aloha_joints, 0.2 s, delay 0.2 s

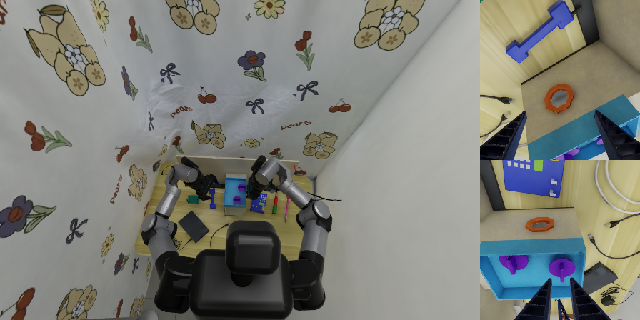R joints -75 -36 41 -82 -78 94 56, 428 -32 232, 1 22 -98, -100 3 0, 22. L joints -54 41 -21 -70 73 87 6, 477 148 160, 10 -42 -90, 86 -41 29, 80. Camera -82 22 1413, 52 -1 -85, 2 -100 2
[-0.940, 0.709, -0.370, -1.226, 1.280, 1.524, 0.111, 0.77, -1.309, -0.628, 0.722, -1.428, -1.356, 1.634, 0.986, 0.21]

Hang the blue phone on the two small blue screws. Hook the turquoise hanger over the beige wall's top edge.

[-0.869, 0.778, -0.398, -1.292, 1.267, 1.489, 0.416, 0.85, -1.309, -0.628, 0.722, -1.428, -1.356, 1.634, 0.986, 0.22]
